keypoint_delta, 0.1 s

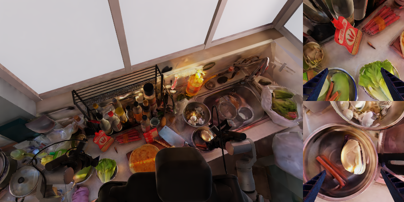R 386 1100 294, -21 88 44, 80 -11 59, 103. L -372 1000 177, 17 84 52, 94 2 -35, 103. Camera 1202, -1 89 46, 100 2 0

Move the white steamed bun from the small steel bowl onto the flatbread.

R500500500504500502496501497
